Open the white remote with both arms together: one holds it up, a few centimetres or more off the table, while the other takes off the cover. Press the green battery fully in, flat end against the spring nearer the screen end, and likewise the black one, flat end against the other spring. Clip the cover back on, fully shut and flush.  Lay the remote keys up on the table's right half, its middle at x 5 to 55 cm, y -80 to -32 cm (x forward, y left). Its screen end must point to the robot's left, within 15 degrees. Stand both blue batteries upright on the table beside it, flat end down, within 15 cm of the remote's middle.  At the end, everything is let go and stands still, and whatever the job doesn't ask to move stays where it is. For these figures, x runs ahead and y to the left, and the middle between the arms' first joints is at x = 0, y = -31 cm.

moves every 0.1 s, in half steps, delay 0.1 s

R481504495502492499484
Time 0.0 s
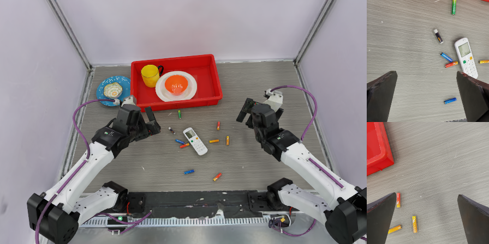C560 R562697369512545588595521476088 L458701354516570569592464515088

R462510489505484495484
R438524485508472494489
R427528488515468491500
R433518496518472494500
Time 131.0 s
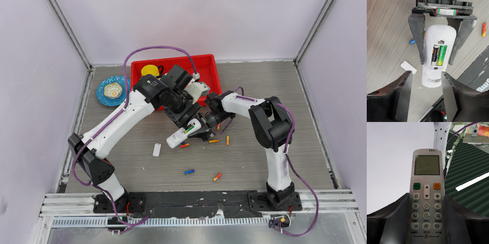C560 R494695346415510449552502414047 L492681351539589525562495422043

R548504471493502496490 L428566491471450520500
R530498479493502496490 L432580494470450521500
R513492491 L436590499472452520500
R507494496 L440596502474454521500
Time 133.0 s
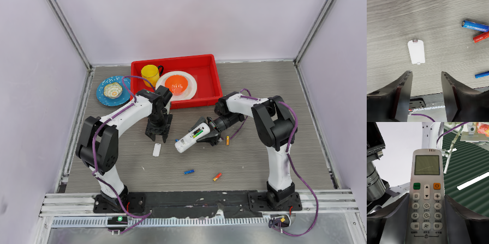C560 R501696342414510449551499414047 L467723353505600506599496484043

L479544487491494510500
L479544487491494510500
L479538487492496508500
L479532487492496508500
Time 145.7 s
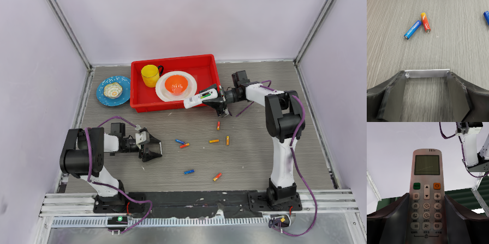C560 R510696387402509484516499401047 L466734347596523514514499401061

L507484498500504490500
L506486499500504492500
L504490501501502494500
L501494502
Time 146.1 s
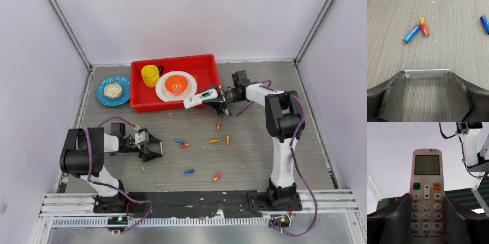C560 R510696387402509484516499401047 L467733347597520513513499401061

L501496504
L499498504
L499500504
L499500504
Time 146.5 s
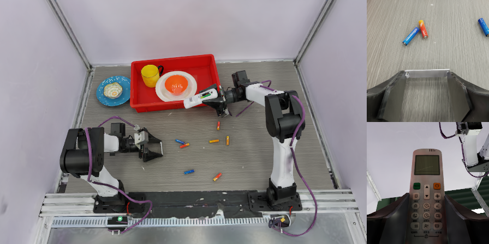C560 R510696387402509484516499401047 L467732347598518512512499401061

L499500504
L499500504
L499500504
hold
L500508502
L500514502
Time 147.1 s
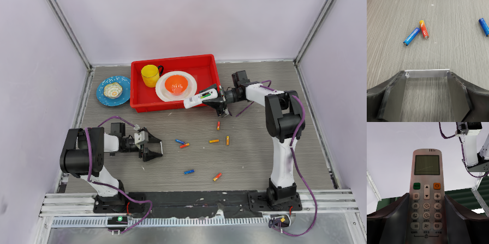C560 R510696387402509484516499401047 L467732347598518512513499401061

L500522500
L500526498
L500520498500500502507
L499514494
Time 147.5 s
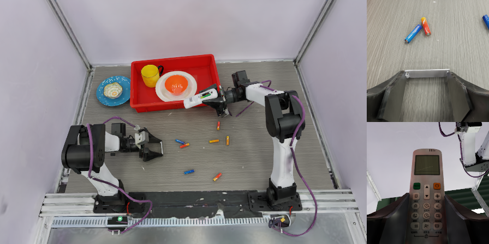C560 R510696387402509484516499401047 L467734348598518512513500401061

L498512493
L498512493
L498512491
L496514491
L492514492
L488516491
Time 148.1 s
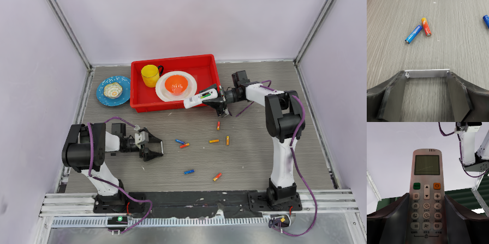C560 R510696387402509484516499401047 L468734348598517512512501401061

L483516492
L479518493497498505500
L480520491496498507500
L480520491496498507500
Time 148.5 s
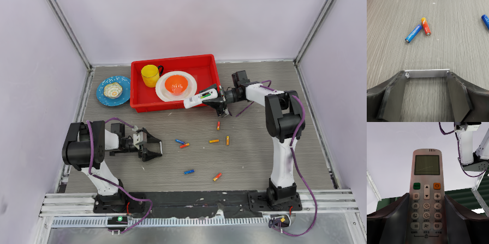C560 R510696387402509484516499401047 L466734348598515512512500401061

L480522489496498509500
L484522490496500509500
L486522490495500511500
L488522491495500511500
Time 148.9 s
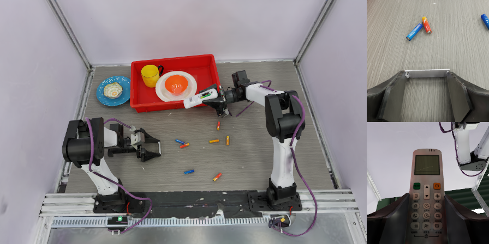C560 R510696387402509484516499401047 L465734348598513512512500401061

L490522489497498514500
L490522491497498514500
L490522491497498514500
L490522489495498513500
